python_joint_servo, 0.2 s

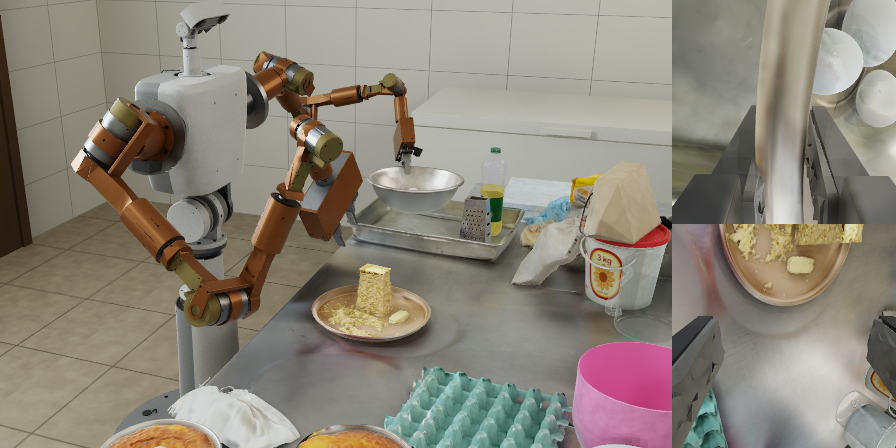R joints 146 -68 -78 -99 74 131 -116, 450 -284 298, 10 53 -84, 15 83 54, 47. L joints 105 50 -120 -103 -89 85 -29, 323 650 152, 27 -55 -79, 33 -72 61, 10. Camera 940 -1676 850, -32 88 -34, 94 35 0
right.servo_j([2.554, -1.190, -1.363, -1.735, 1.295, 2.282, -2.027])
right.gripper.move(0.047)
left.servo_j([1.829, 0.871, -2.093, -1.791, -1.559, 1.486, -0.513])
left.gripper.move(0.010)

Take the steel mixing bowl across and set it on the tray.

right.gripper.move(0.046)
left.servo_j([1.824, 0.924, -2.050, -1.753, -1.508, 1.453, -0.461])
left.gripper.move(0.000)
